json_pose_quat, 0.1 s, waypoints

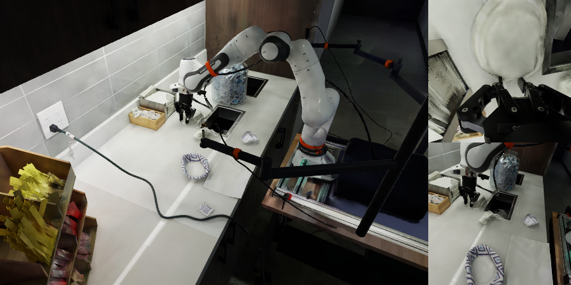R 672 78 24, 3 15 -99, -98 17 -1, 40. Camera -102 1189 928, 37 -70 -62, -88 -48 2
{"arm": {"position": [0.672, 0.078, 0.024], "rotation": [0.062, -0.641, 0.763, 0.047], "gripper": 0.040}}

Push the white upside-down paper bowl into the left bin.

{"arm": {"position": [0.689, 0.056, 0.019], "rotation": [0.076, -0.510, 0.856, 0.045]}}
